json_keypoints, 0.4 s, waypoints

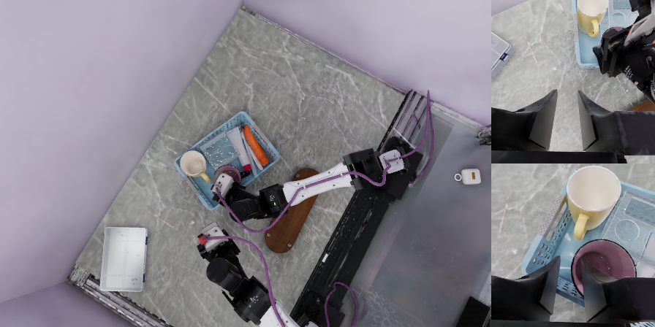R 461 75 97, 89 4 -46, 3 -100 -1, 32. L 389 202 206, 74 -37 -57, -45 -89 0, 33. Camera 337 130 1233, 8 -15 -99, -86 -50 1
{"right": {"points": [354.8, 70.5, 152.1, 460.3, 100.8, 97.1, 462.0, 48.8, 96.4]}, "left": {"points": [300.7, 246.5, 273.6, 377.5, 178.6, 205.8, 401.1, 226.0, 205.7]}}

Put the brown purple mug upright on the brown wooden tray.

{"right": {"points": [352.9, 70.2, 150.2, 458.2, 99.6, 94.4, 459.7, 47.5, 94.1]}, "left": {"points": [300.4, 246.0, 273.5, 377.5, 178.4, 206.1, 400.7, 224.6, 206.0]}}
